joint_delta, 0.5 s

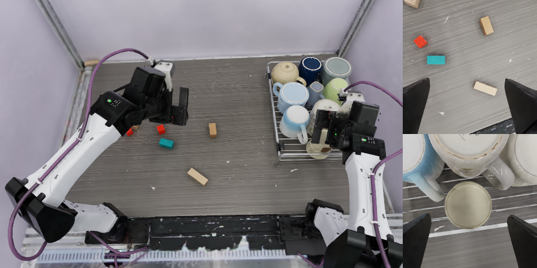R joints -18 52 43 -37 -6 -6, 247 -369 167, 70 -12 -71, -16 -99 1, 89. L joints -37 76 80 -51 -8 -19, 280 113 270, 64 -30 -71, -29 -95 13, 89. Camera -178 0 942, 50 3 -87, -1 -100 -5

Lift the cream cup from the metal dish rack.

R508556410642508510500
